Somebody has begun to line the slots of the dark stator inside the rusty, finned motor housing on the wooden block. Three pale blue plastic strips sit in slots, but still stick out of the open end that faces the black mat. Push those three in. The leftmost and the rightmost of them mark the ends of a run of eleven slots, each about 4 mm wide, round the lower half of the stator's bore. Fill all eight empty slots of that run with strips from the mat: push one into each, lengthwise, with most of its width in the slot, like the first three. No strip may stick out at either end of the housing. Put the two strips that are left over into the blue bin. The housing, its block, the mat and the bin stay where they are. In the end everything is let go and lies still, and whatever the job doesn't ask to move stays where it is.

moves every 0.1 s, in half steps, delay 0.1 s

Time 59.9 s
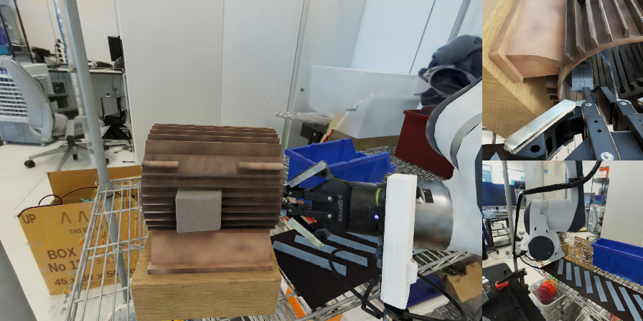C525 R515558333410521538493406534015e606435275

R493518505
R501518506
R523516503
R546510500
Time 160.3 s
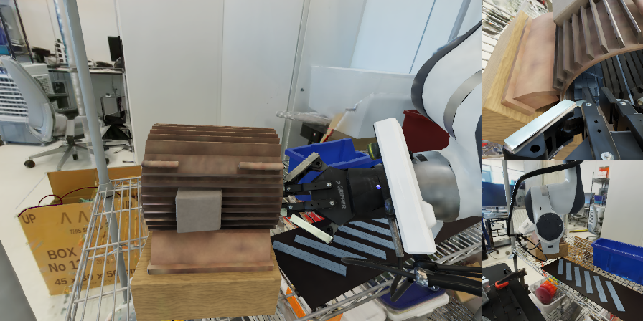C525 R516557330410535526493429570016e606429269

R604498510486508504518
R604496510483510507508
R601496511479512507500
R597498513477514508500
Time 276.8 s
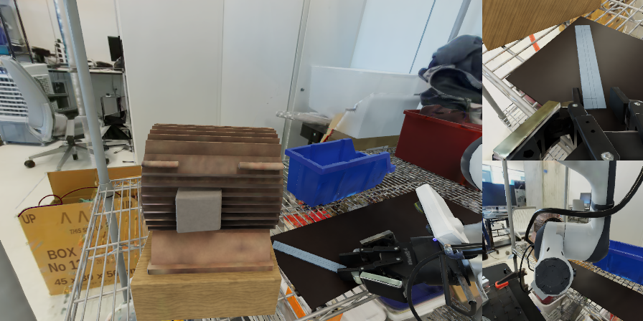C525 R555592331425555536544500590036e622444282

R501504497
R503504497
R503504497
R503504497
R503504497
R503504497
R503504497
R503504497
R503504497499500498464
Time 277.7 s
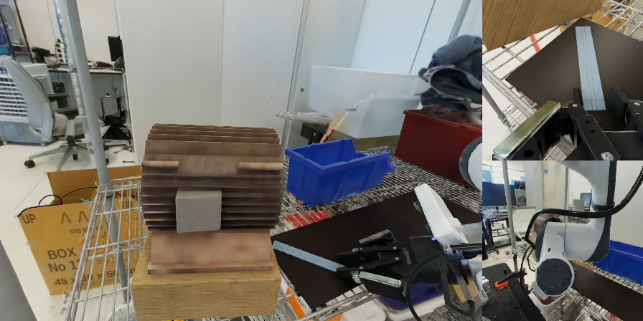C525 R555592331425555536543500590036e622444283

R503504497499500498464
R503502497499502498468
R506504498498502496478
R506504498498502496478
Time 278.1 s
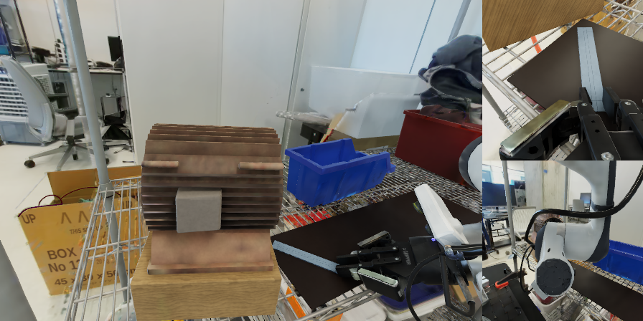C525 R554592331424555536543500591021e622444283

R506504498498502496478
R506504498
R506504498
R506504498
R506504498
R506504498
R506504498
R506504498
R506504498
R506482499497500497490
R507462501
R514436512487488499490
R516410522479478502490
R518392536475472507490
R519384549473470507490
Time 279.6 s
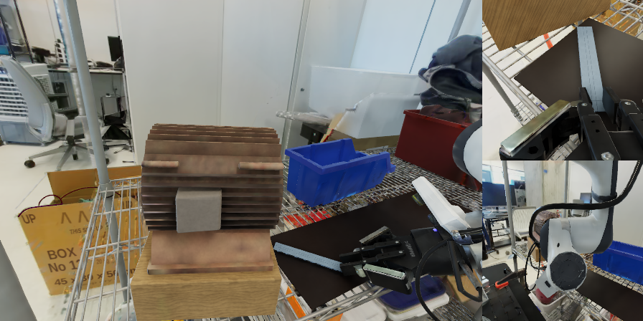C525 R556589331422557525535507593021e622441281

R520388546471470508490
R515394541467468510490
R513398536465466510490
R514402533465466510490
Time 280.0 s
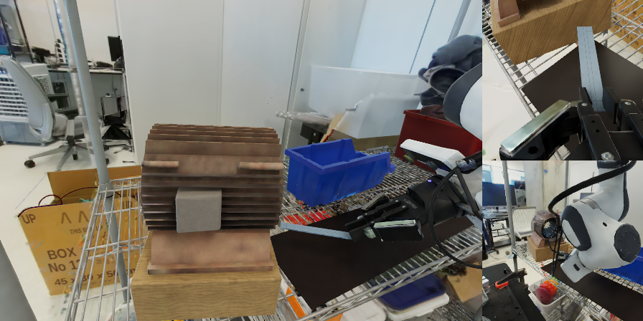C525 R559576338418557503518521596021e624437277

R512406534465466510490
R509408535465466510490
R499414538465464510490
R489420540465462509490
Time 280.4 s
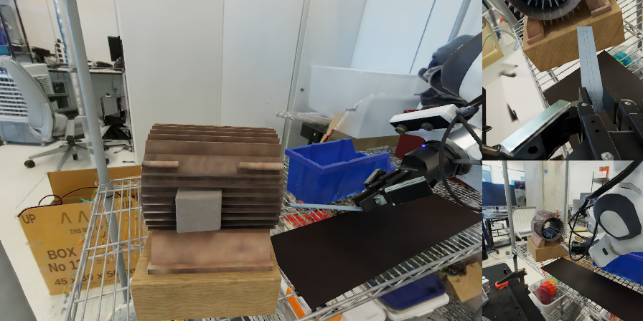C525 R562565342417553483503535594021e625437278

R474444531473472507490
R464466522481482506490
R462482512488490503490
R466484502493492503490
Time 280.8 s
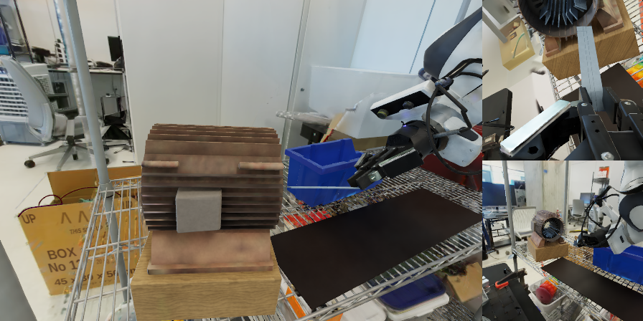C525 R560557347419547465489547588021e625444282

R472480501494494502490
R477472501494494502490
R479470502494496502490
R479468502495496504490
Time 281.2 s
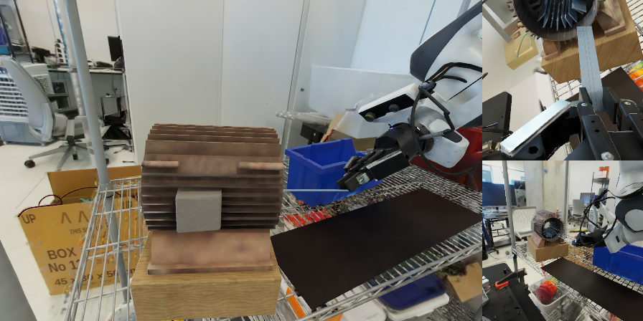C525 R555558347420547462487548587021e622447284

R480470500495496504490
R487470499495496504490
R491472499495498504490
R493470499495498504490
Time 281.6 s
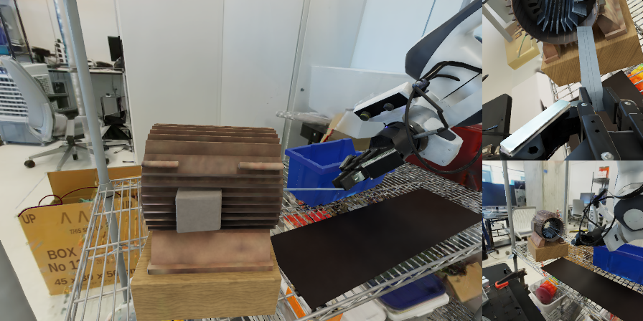C525 R553558348420546461486549586021e621447284

R495470498
R495470498
R496474500
R500480500
